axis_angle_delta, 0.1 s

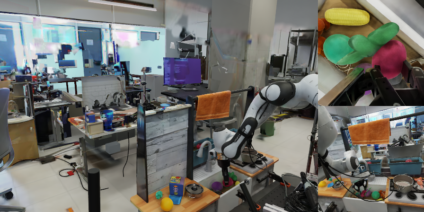R 616 -109 106, -9 -17 -98, -70 71 -5, 38. Camera -146 912 860, 80 -55 -23, -57 -82 0

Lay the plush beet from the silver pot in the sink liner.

position: 0.6 0.0 -2.9; rotation: -0.12 -0.39 0.91 2.6; gripper: 0.0
